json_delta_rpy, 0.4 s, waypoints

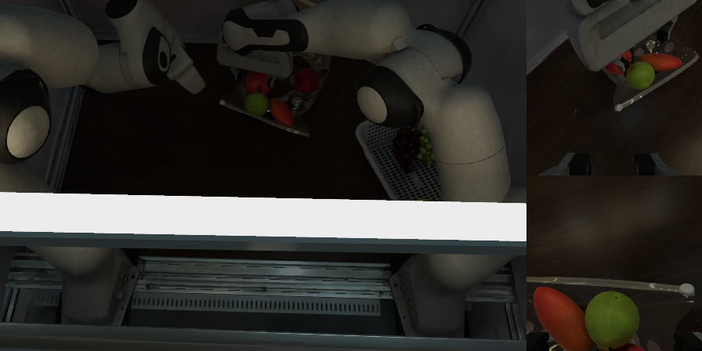R 501 43 137, -30 -1 -95, 29 95 -10, 77. L 445 207 236, 22 -30 -93, -81 -59 0, 27. Camera -298 19 1150, 45 -1 -89, 3 -100 2

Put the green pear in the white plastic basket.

{"right": {"position": {"x": 16.6, "y": -0.1, "z": -4.3}, "rotation": {"roll": -1.9, "pitch": -0.6, "yaw": -0.5}, "grip": 1.00}, "left": {"position": {"x": 0.1, "y": -0.1, "z": 0.1}}}
